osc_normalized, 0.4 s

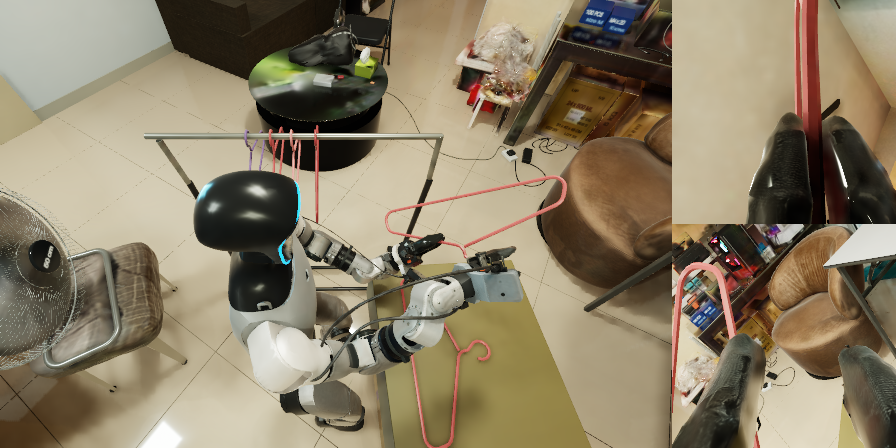R 426 -34 1071, 96 28 -7, 18 -78 -60, 34. L 370 108 949, 73 1 68, 67 16 -73, 7. Camera 73 -269 1584, 8 58 -81, 99 -14 0

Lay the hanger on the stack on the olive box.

[-0.042, 0.270, 0.217, -0.025, 0.240, -0.250, 0.09, 0.130, -0.370, 0.148, 0.327, -0.072, 0.022, 1.00]
